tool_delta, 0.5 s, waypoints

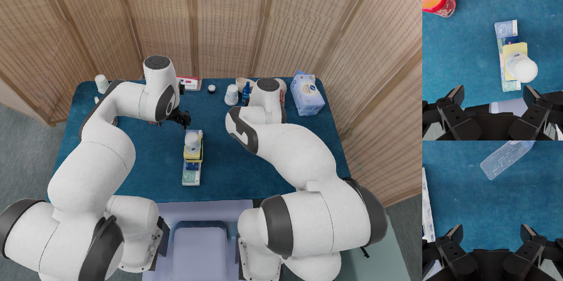R 182 930 523, 0 100 0, 100 0 -3, 85. L -137 838 515, 0 100 0, 99 0 -16, 85. Camera 1141, 1 88 48, 100 -1 0

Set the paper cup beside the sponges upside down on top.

done
